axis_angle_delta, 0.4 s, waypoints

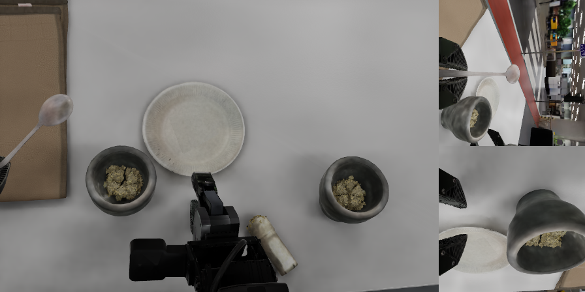R 409 -75 36, 69 12 -71, 72 -4 69, 39. L 421 213 139, 63 -73 -26, -76 -65 0, 9. Camera 148 4 915, 36 -13 -92, -5 -99 12

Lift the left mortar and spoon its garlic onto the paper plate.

right position: -1.0 2.9 0.0; rotation: 0.94 0.11 -0.33 24.4; gripper: 6.5
left position: 0.0 0.0 0.0; gripper: 0.0
